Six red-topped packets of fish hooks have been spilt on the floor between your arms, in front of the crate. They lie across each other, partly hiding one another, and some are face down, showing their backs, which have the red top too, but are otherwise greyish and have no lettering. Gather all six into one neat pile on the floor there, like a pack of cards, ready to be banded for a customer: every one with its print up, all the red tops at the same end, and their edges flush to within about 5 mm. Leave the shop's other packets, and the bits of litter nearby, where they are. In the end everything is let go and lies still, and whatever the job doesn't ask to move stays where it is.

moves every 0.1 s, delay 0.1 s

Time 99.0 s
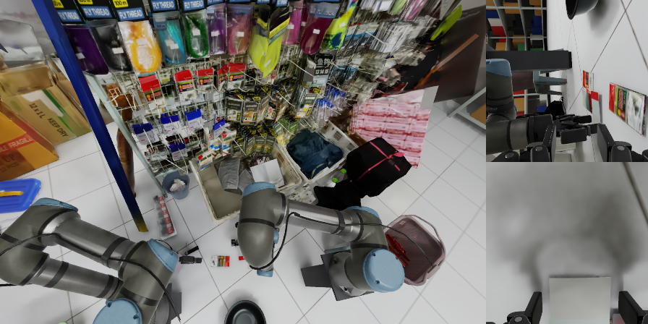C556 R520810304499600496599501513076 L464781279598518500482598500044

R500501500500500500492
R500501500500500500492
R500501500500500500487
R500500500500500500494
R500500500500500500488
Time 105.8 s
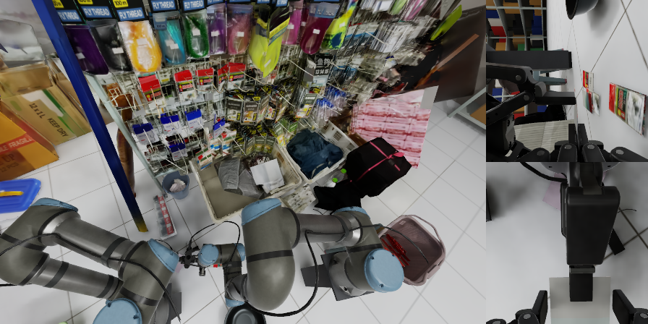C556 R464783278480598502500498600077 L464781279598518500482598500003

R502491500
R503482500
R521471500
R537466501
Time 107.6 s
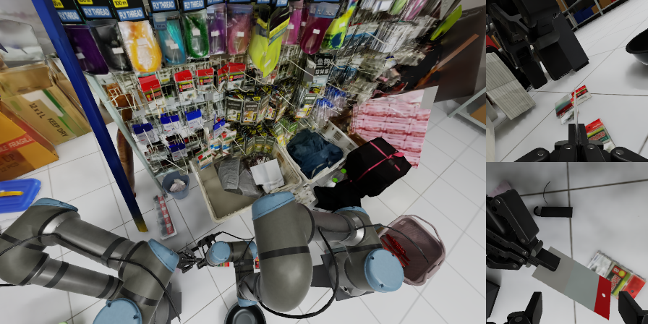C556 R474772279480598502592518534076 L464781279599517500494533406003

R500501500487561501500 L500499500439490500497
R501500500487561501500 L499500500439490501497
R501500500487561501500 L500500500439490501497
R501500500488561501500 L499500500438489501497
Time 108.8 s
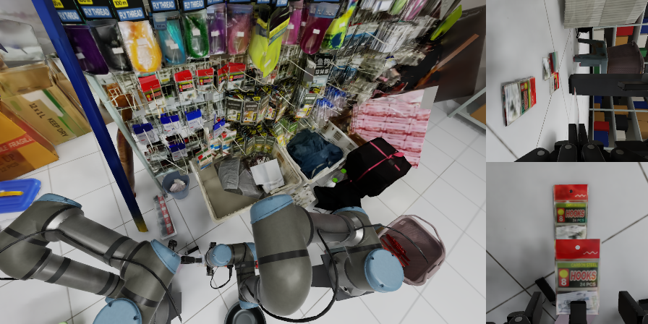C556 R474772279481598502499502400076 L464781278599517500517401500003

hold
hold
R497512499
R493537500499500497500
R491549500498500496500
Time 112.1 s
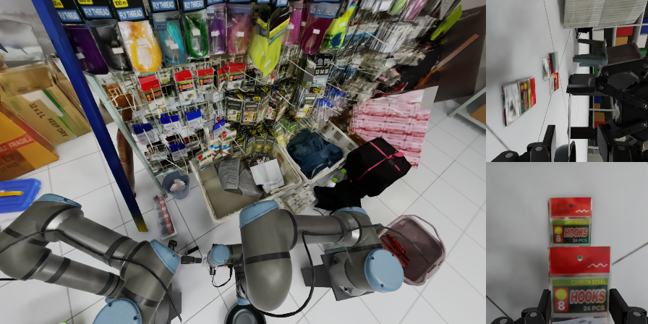C556 R479788279487599500499500400059 L464781278599517500517401500044

R510506500
R508508501500500497490
R508512501500500496490
R510516502500500495490
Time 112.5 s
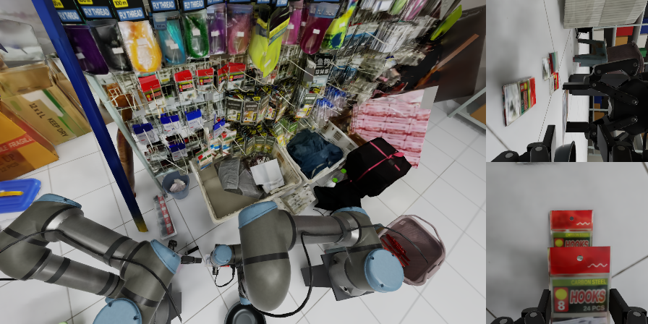C556 R482791279490599500499500400059 L464781278599517500517401500044

R510516502500500496490
R509515502500500496490
R509515501500500495490
R509516502500500495490
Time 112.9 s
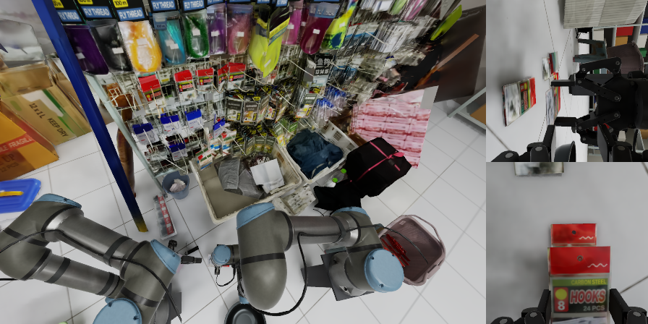C556 R485796280495600500499500400059 L464781278599517500517401500044

R508513502500500496490
R507514502
R505514501500500497490
R505517501
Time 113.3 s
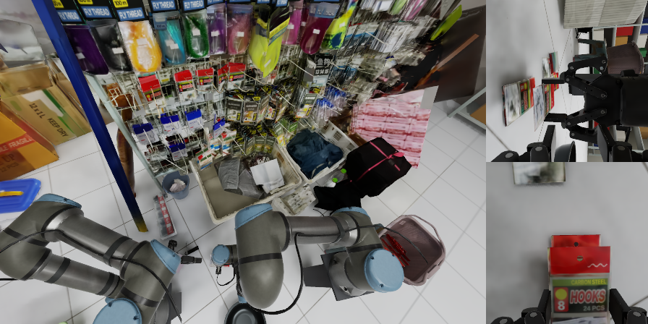C556 R488801280499600500499500400059 L464781278599517500517401500044

R504514501
R504515500
R501514500
R500512500
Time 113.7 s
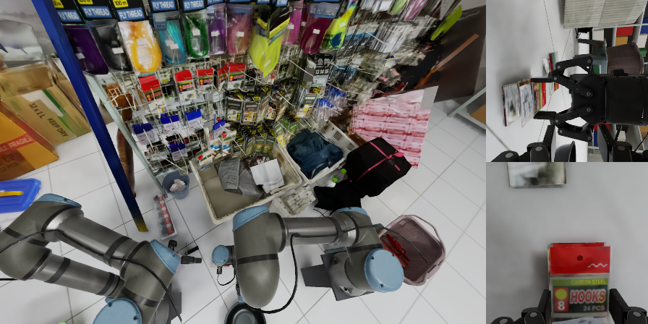C556 R488806281500600500499500400059 L464781278599517500517401500044

R500508500
R500504500
hold
R500500500500500499514
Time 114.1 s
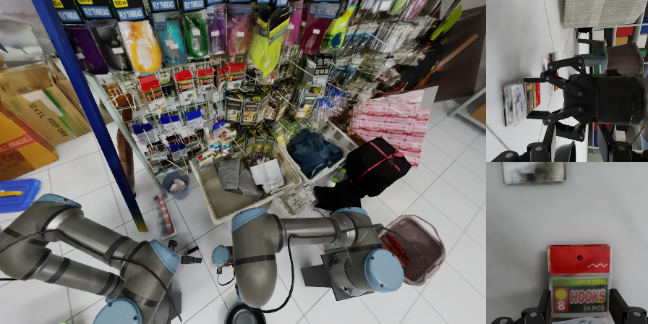C556 R488807281500600500499500400059 L464781278599517500517401500044

R500500500500500499506
R501500500500500499515
R499500500500500500508
R499498500500500500509
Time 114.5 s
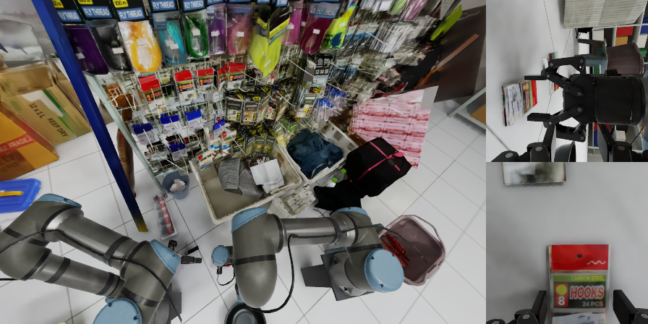C556 R489808281501600500499500400071 L464781278599517500517401500044

R499497500500500500505
R501489500
R501483500
R500466500
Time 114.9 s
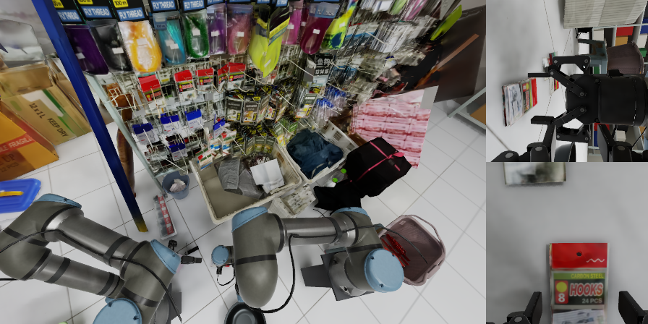C556 R489805281501600500499500400077 L464781278599517500517401500044

R500454500
R500464500
R500484500
hold
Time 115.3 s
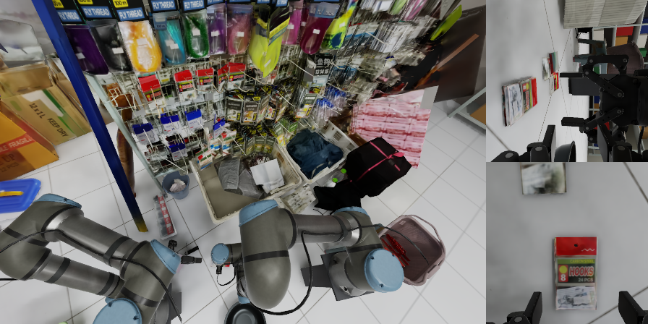C556 R488793281501600500499500400077 L464781278599517500517401500044

hold
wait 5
R506502502
R523507508500499500500
R546513516500497501500
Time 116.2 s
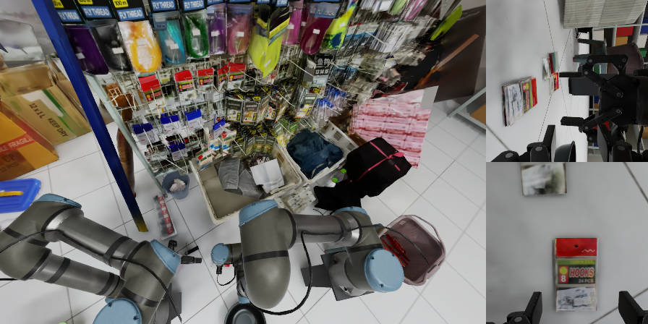C556 R491794281501600500499500400077 L464781278599517500517401500044

R568516523500496501500
R582513525500496500500
R588506525500496500500
R586498521500496500500
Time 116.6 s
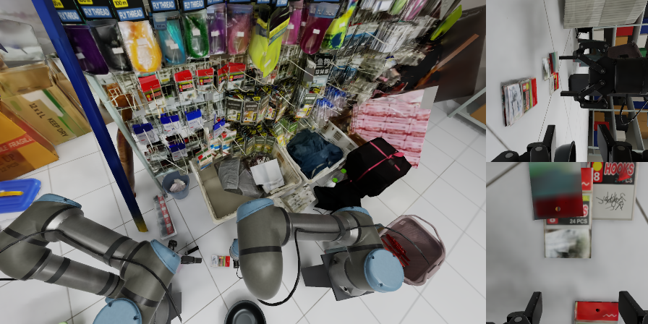C556 R518799290501600500504500400077 L464781278599517500517401500044

R577492518500496501500
R560489512500497500500
R538491508
R517495503
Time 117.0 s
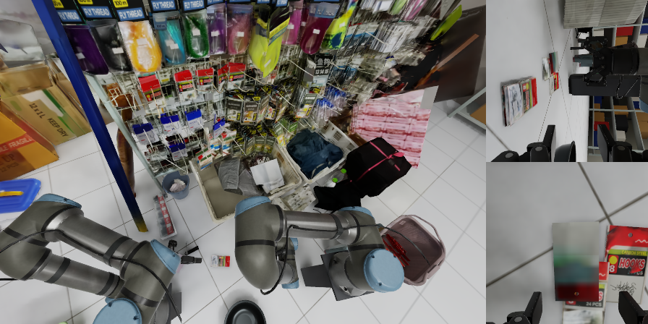C556 R541795295501600500508500400077 L464781278599517500517401500044

R504499501
hold
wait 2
R505515500499499500500
R516543501496499501500
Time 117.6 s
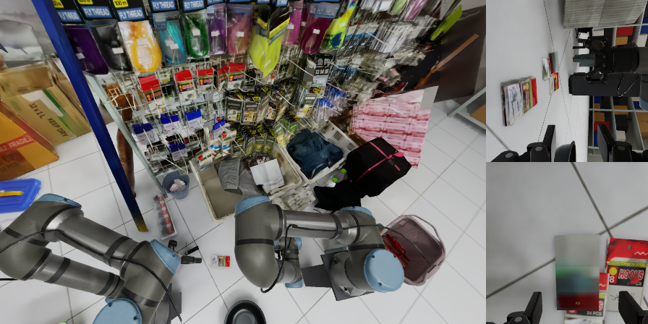C556 R542796295501600500509500400077 L464781278599517500517401500044

R522555501495500501500
R516537501497500501500
R505511500
hold
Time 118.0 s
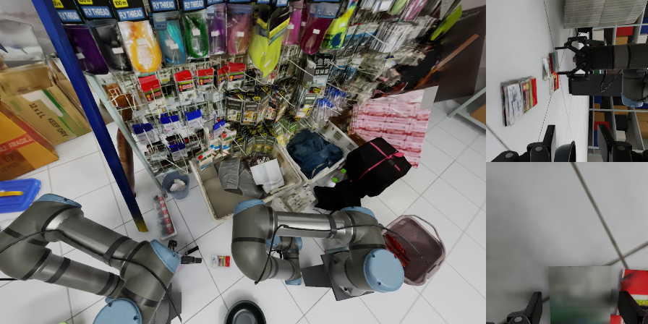C556 R548810295499600496509496401077 L464781278599517500517401500044

hold
hold
R500499500500500500492
R500499500500500500492
R500500500500500500486
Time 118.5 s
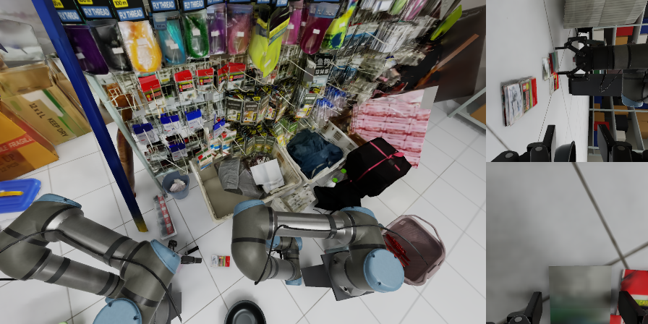C556 R548810295500600496509496401069 L464781278599517500517401500044

R499500500500500500494
R499500500500500500488
R500500500500500500494
R500500500500500500487
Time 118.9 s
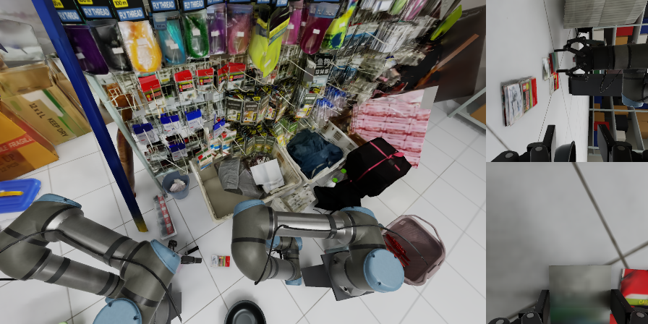C556 R548810295500600496509496401059 L464781278599517500517401500044

R500500500500500500491
R500500500500500500489
R500500500500500500489
hold
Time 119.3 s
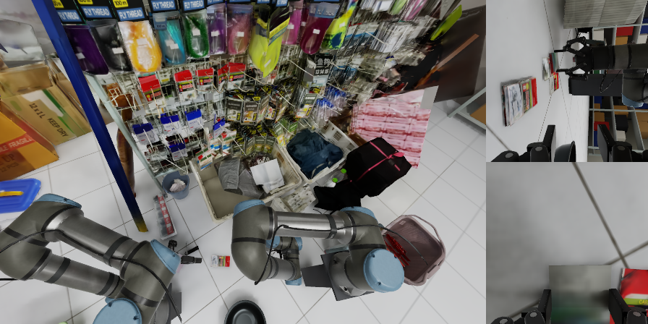C556 R548810295500600496509496401059 L464781278599517500517401500044

R500499500
R500492500
R500485500
R500472500
R500465500
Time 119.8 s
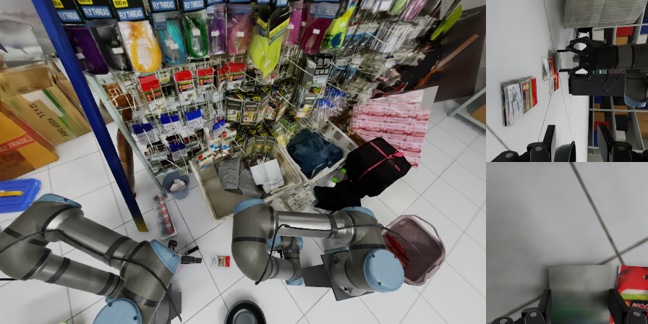C556 R548805295499600496509496401059 L464781278599517500517401500044

R500473500
R500488500
hold
hold
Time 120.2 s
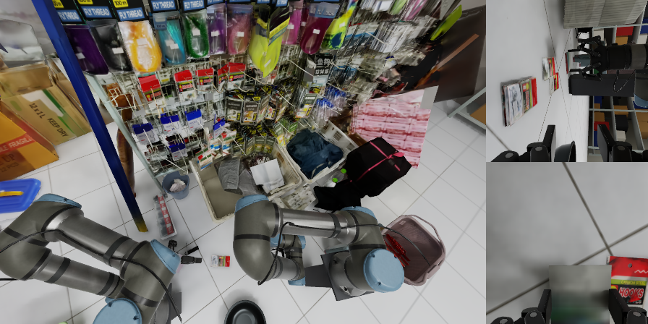C556 R548798295499600496509496401059 L464781278599517500517401500044

hold
R500500500500478501490
R500500500500456502490
R500500500500438502490
R500500500500438503490
R499500500500438503490
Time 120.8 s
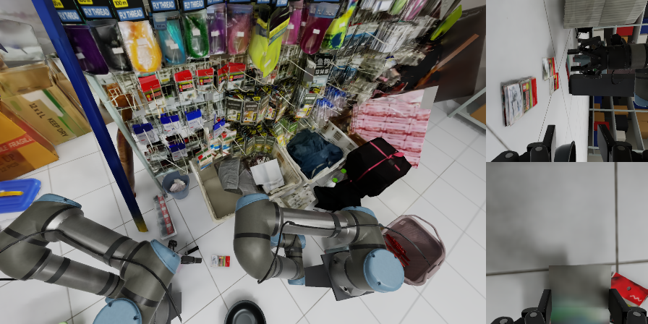C556 R548798295500600496566497425059 L464781278599517500517401500044

R499500500500438503490
R499500500500438503490
R499500500500438503490
R499500500500438503490
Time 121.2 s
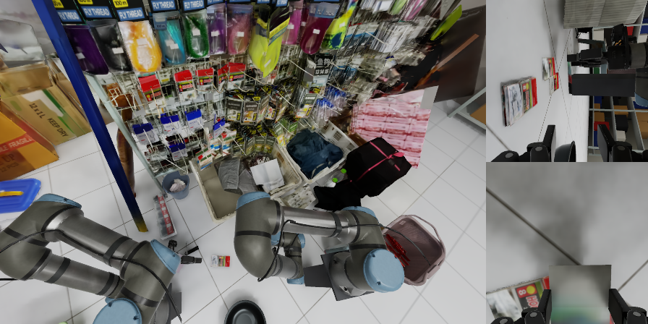C556 R548798295500600495600500493059 L464781278599517500517401500044

R499500500500438503490
R499499500500438503490
R499500500500438504490
R499500500500461503490
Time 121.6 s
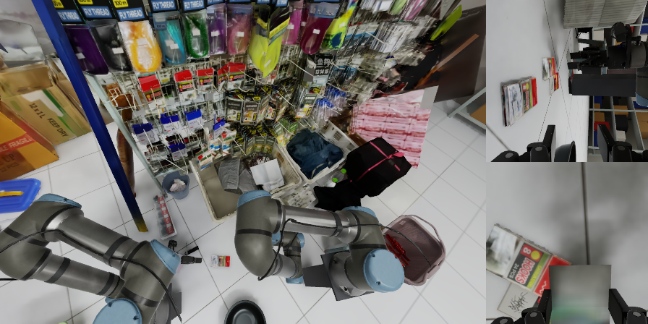C556 R548798295500600495575503565059 L464781278599517500517401500044

R499500500500483501490
hold
hold
hold
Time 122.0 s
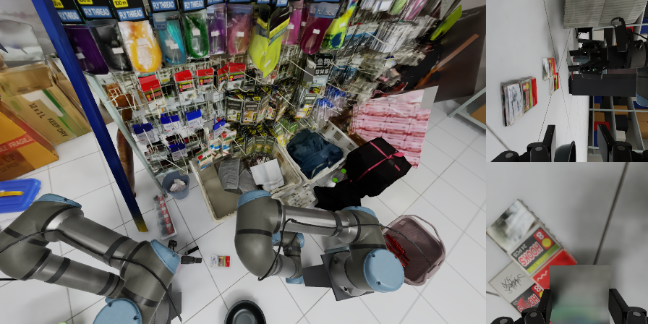C556 R548799295500600495565504576059 L464781278599517500517401500044

hold
R490501499500497501490
R464503497501490503490
R428503492503479506490
R393498485504471508490
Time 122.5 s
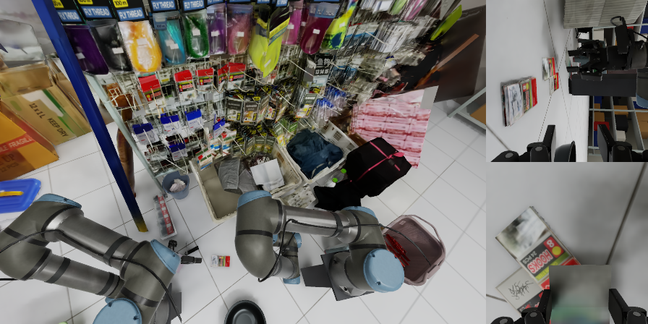C556 R537799294497600496556505583059 L464781278599517500517401500044

R373488477505466509490
R366474470505465509490
R376464465505466509490
R398461467504472507490
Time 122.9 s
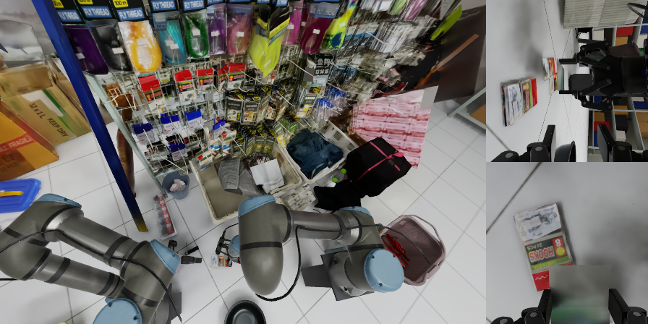C556 R491792285487599499516503599059 L464781278599517500517401500044

R434471476503482505490
R470485489502492502490
R493496497
hold
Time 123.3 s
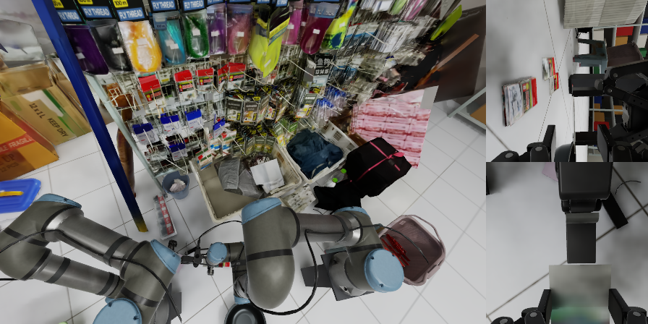C556 R475785279483598499501501600059 L464781278599517500517401500044

hold
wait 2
R493499500
R480497500
R474495500
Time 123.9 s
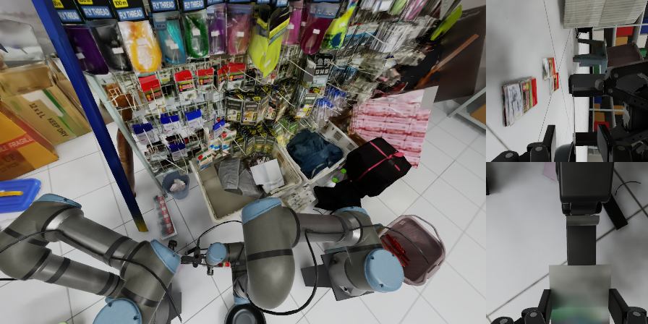C556 R472785279483599499500501600059 L464781278599517500517401500044

R483496500
R495499500
hold
hold
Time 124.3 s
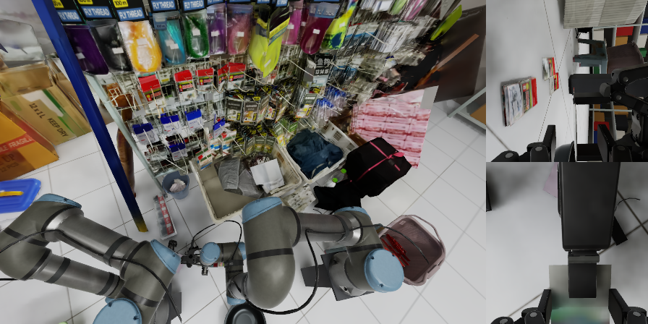C556 R468784279483598499500501600059 L464781278599517500517401500044

hold
L500500500500500500460
L500500500500500500460
L500500500500500500460
L500500500500500500472
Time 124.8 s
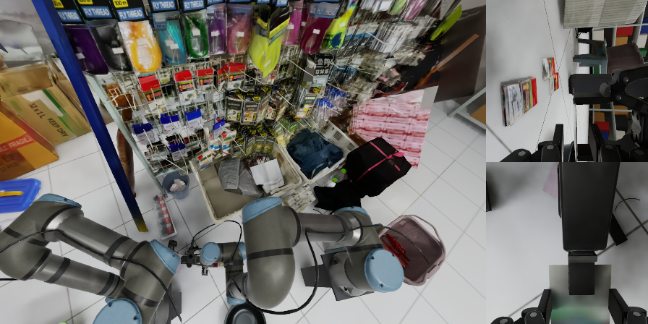C556 R468784279483598499500501600059 L464781278599517500517401500013

L500500500500500500488
hold
hold
hold
R501500500500500500518
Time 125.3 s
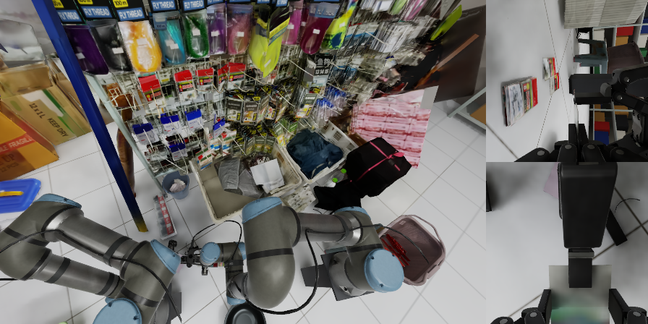C556 R468784279482598499500501600059 L464781278599517500517402500003

R501500501500500500518
R501500501500500500518
R500500500500500500510
R501491500
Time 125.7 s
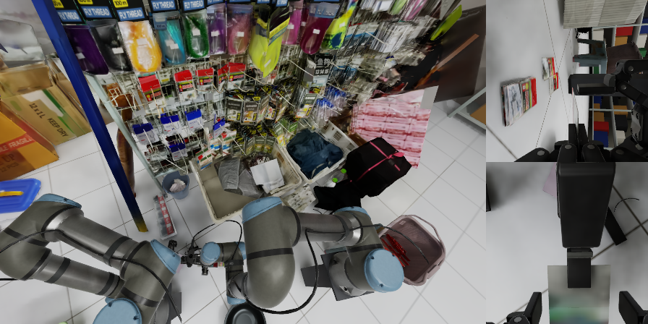C556 R468784279482598499500501600077 L464781278599517500517401500003

R503483500
R514469500
R524462500
R520471499
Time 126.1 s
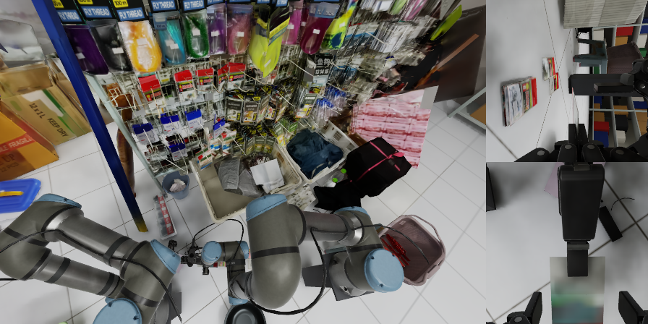C556 R472775279483599499500501600077 L464781278599517500517401500003

R508486499
hold
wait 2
R500500500496522500500 L500500500522504500497
R500500500492544499500 L500500500544508500497
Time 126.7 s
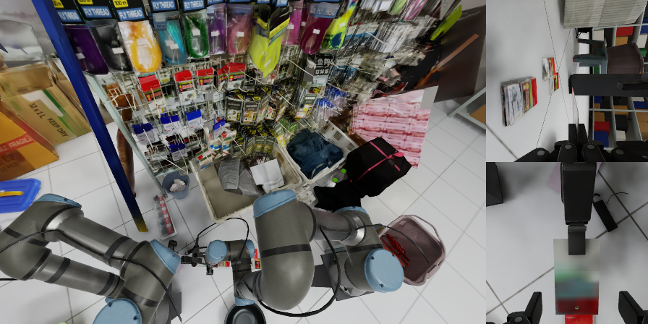C556 R474772279482598499504501600077 L464781278599517500517402496003

R500500500489562499500 L500500500561511500497
R500500501489562499500 L500500500561511500497
R500500501489562500500 L500500500562511500497
R501501500489561500500 L500500500562511500497
